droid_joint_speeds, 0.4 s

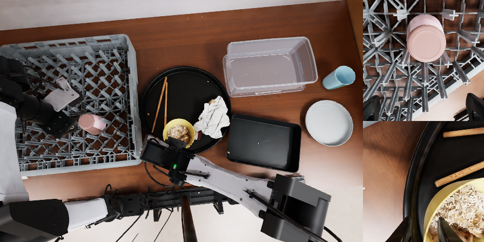R joints 63 98 55 -31 11 -2, 185 42 59, 29 15 -94, 87 -45 20, 25. L joints 18 98 90 -82 0 61, 291 340 194, -1 0 -100, -70 -71 1, 77. Camera 143 3 778, 18 -2 -98, -11 -99 0

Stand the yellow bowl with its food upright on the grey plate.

[-0.01, -0.01, -0.01, 0.00, -0.02, -0.01, 0.87, 0.00, 0.00, 0.00, 0.00, 0.00, 0.00, 0.18]
